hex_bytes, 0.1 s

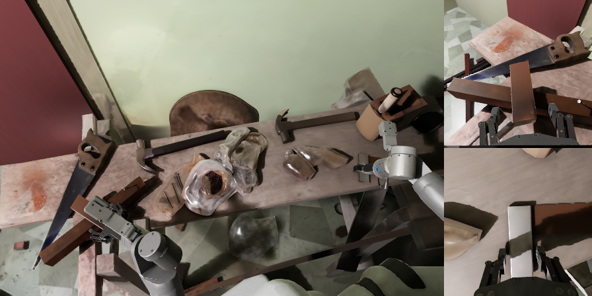R 464 984 438, 6 94 33, 99 0 -17, 44. L -314 861 245, -72 54 44, 52 0 85, 71. Camera 989, 0 88 47, 100 0 0

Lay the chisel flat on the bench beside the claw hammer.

8497FE73880080080063F800800800800800800013
